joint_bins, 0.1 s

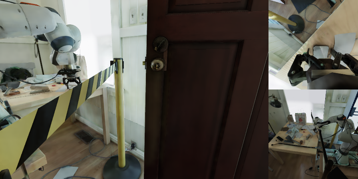R joints -8 79 60 -83 -77 115 29, 571 401 7, 3 -3 -100, -66 75 -4, 88. Camera -12 -705 325, 77 57 -28, 59 -81 -1

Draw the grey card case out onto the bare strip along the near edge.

128 127 127 127 128 129 128 255
